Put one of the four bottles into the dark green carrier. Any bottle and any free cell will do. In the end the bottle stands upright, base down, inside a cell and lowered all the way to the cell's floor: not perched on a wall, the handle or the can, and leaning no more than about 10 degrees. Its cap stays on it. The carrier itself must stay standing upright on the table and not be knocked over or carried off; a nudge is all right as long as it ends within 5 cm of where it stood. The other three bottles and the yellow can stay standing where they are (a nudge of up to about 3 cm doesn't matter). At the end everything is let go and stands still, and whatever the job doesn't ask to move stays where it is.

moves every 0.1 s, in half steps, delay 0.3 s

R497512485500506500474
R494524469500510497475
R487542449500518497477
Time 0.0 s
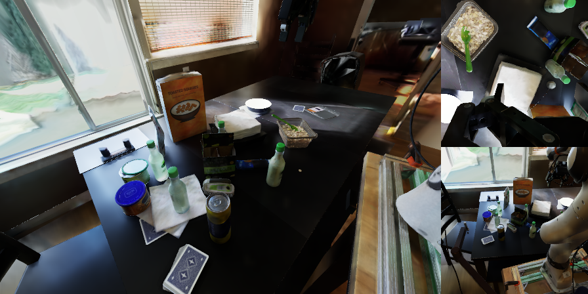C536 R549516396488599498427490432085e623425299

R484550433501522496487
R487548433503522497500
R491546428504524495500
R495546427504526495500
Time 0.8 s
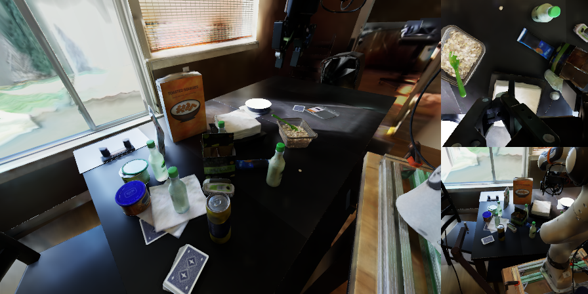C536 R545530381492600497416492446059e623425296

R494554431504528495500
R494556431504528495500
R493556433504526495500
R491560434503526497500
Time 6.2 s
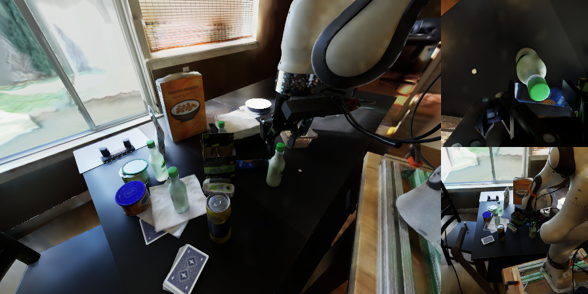C536 R540579351499600500402499482059e601426307

hold
hold
R501500498498500499460
R501500498498500499460
R501500498498500499460
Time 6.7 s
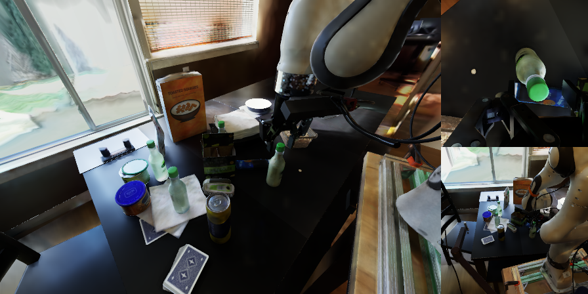C536 R540579351499600500402500482059e601426307

R501500498498500499460
R501500498498500499463
R501498498498500499472
R501500498500500500475
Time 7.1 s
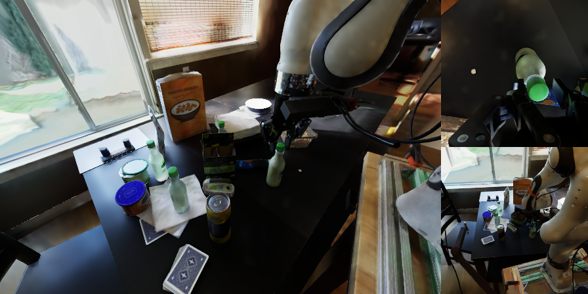C536 R540579351500600500402500482033e601426308

R501500498500500500475
R501500498500500500475
hold
hold
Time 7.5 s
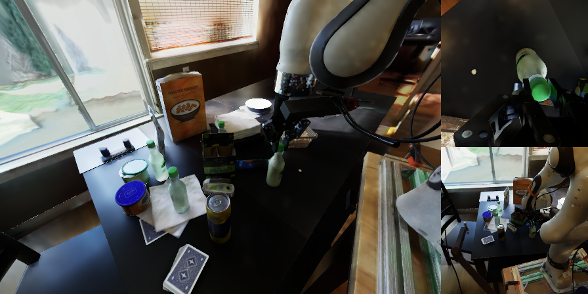C536 R540579351500600500402500482025e601426308

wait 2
R501476498
R501454498
R500408500
R496368502
R486336504502500507490
R479322501504498508490
R453332504501498508490
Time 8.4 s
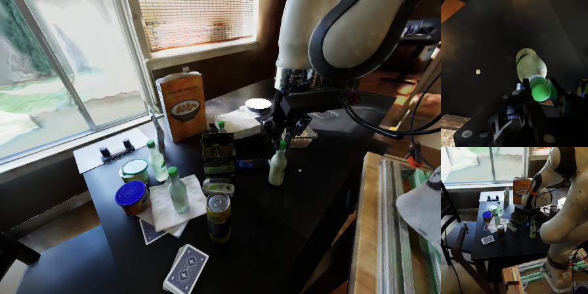C536 R541577351502600498402502482025e603425306

R431348509501498508490
R412398514499498507490
R399440517
R394476517
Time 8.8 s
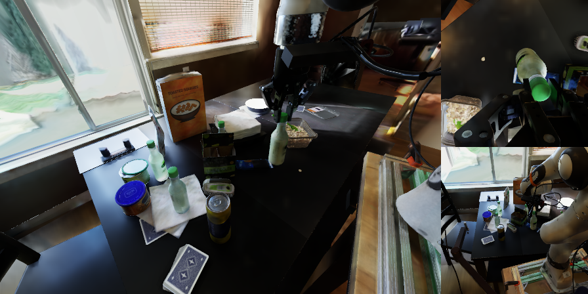C536 R537552353502600500401502483025e617425293

R416496512
R412508517
R410510520
R406508522
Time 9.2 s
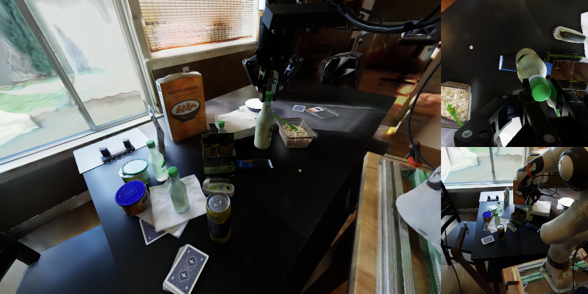C536 R526541356500600502402500482025e616425293

R411506521
R423508520
R435510520
R445508520
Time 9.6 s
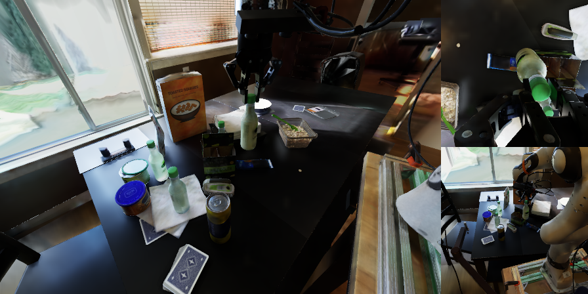C536 R515543358500600500402500482025e607425300

R454506519
R461504517
R463502514
R466502514
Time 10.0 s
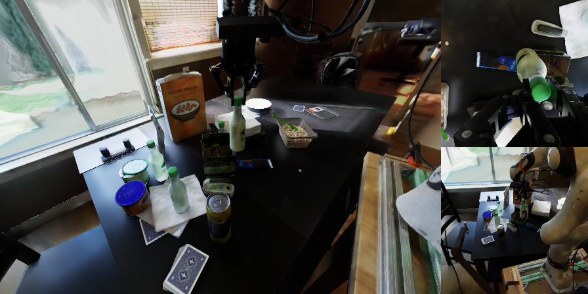C536 R508545359500600498402500483025e600426306

R466500514
R466500514
R470498512
R476498511
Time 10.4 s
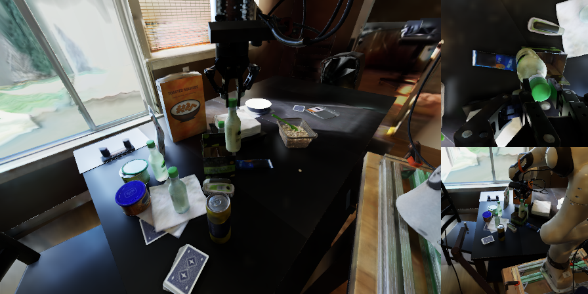C536 R505546360501600498402500483025e597427308

R480496509
R484494507
R484494507
R485494506
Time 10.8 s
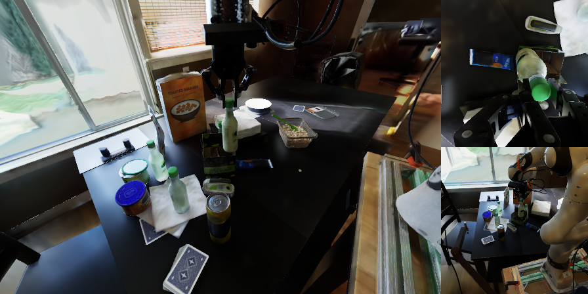C536 R503547361501600498402501483025e595427310

R488494506
R491498505
R495500503
hold
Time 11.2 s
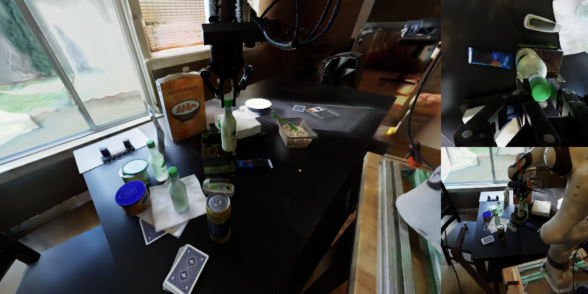C536 R502547362501600499402500483025e595427310

hold
hold
hold
hold
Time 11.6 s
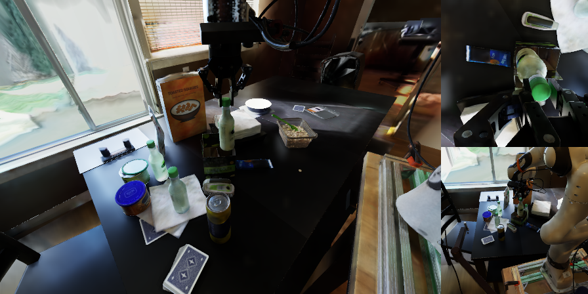C536 R501546362500600500402500482025e595427310

R499504502
R497510503
R498516506
R497520507
R497520507
R497518507
R498510506
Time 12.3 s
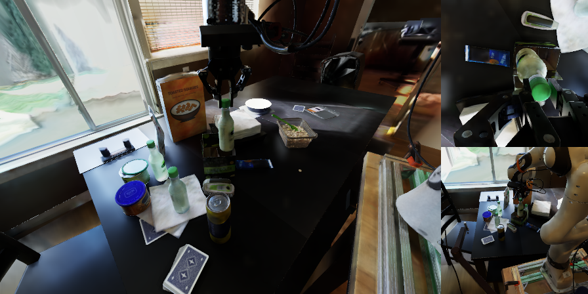C536 R500548362500600500402500482025e594428311

R499504507
R501500506
R501500506
R503500505
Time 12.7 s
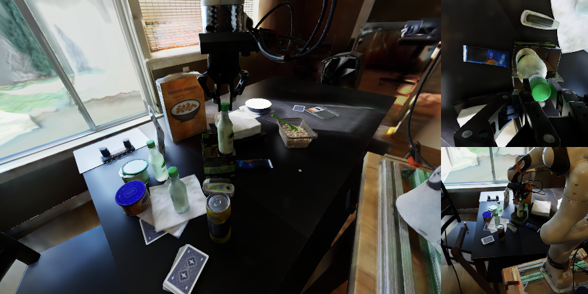C536 R499550363500600500402500482025e592428312

R503500505
R502500504
hold
R502506501
R500512500
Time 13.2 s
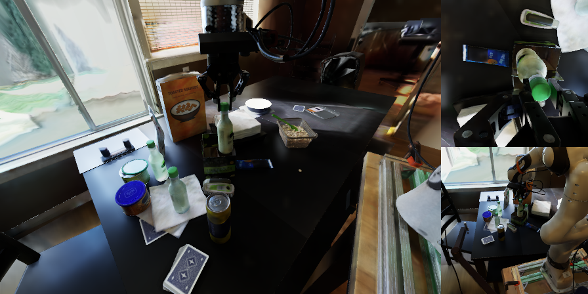C536 R499550363500600500402500483025e592428312

R500516500
R501520498
R501520498
R501522498
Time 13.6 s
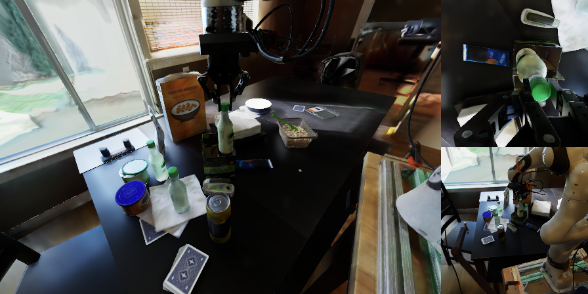C536 R500551364500600500402500483025e592428313

R503520497
R504520498
R505522497
R505522497
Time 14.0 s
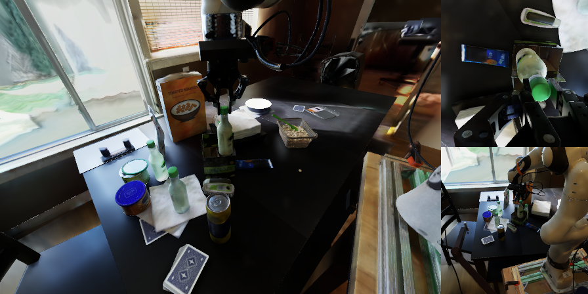C536 R499554364500600499402500482025e590429314

R507522495
R507522495
R507522495
R507522495
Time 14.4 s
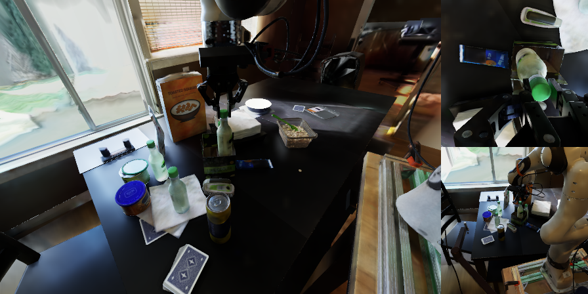C536 R499556364500600499402500482025e589430315

R508520496
R508520496
R507520495
R507522495
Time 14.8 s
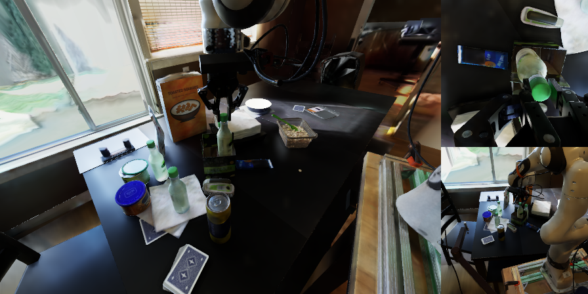C536 R499559364500600499402500482025e588430316

R507522495
R507522495
R507522495
R507522495
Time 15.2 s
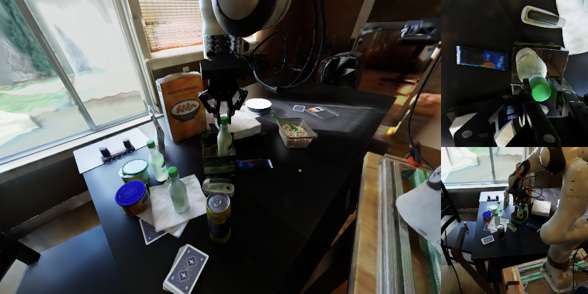C536 R499562364500600499402500482025e586431317

R507520495
R507520495
R507520495
R507522495
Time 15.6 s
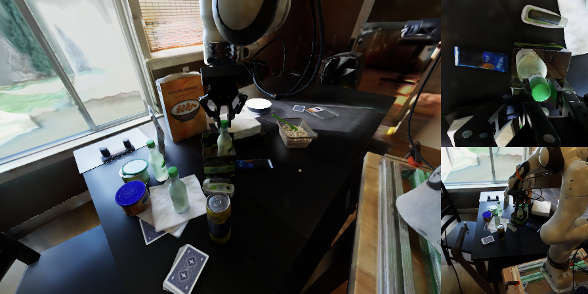C536 R499565364500600499402500482025e585432318

R507520495
R508522493
R508522493
R508522493
